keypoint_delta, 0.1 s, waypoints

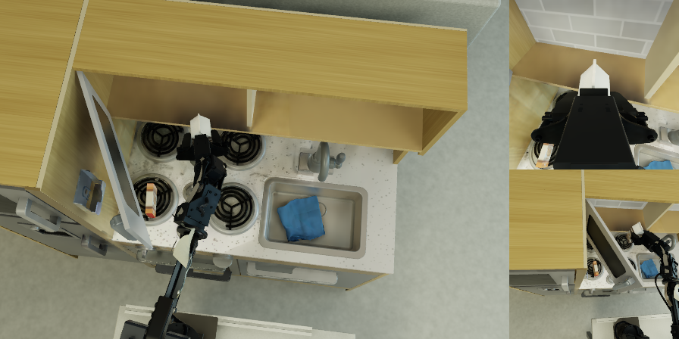R -101 939 360, -14 54 83, 99 3 14, 39. Camera 1249, 0 95 30, 100 0 0

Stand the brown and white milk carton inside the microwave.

R495482496538496509462494498
